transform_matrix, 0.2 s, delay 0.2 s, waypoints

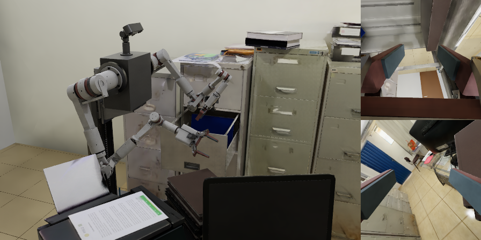R 562 -232 344, 95 -19 -25, -31 -64 -70, 78. L 326 308 289, -55 -10 -83, -2 -99 14, 55. Camera 902 -1615 1007, -32 88 -34, 94 34 0
right matrix: 0.026 -0.312 0.950 0.562 -0.740 -0.645 -0.192 -0.232 0.672 -0.698 -0.247 0.344; gripper: 0.078
left matrix: 0.838 -0.022 -0.546 0.326 -0.094 -0.990 -0.104 0.308 -0.538 0.139 -0.831 0.289; gripper: 0.055

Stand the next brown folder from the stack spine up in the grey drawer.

right matrix: 0.055 -0.353 0.934 0.567 -0.698 -0.683 -0.216 -0.244 0.714 -0.640 -0.284 0.339
left matrix: 0.836 -0.008 -0.548 0.326 -0.087 -0.989 -0.118 0.308 -0.541 0.147 -0.828 0.289; gripper: 0.057
